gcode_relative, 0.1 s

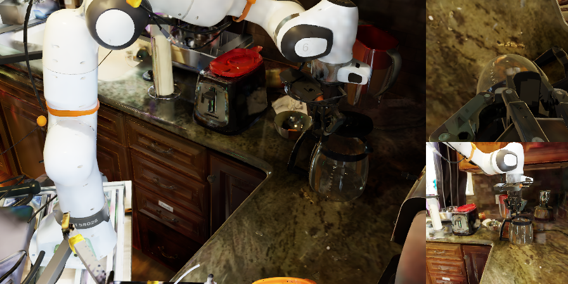R 601 29 209, 0 0 -100, -28 96 0, 31. Camera 202 -937 902, 10 81 -58, 99 -13 0

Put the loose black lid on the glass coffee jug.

G91 G1 X0.0 Y0.0 Z0.0 A0.0 B0.0 C0.0 S0.2
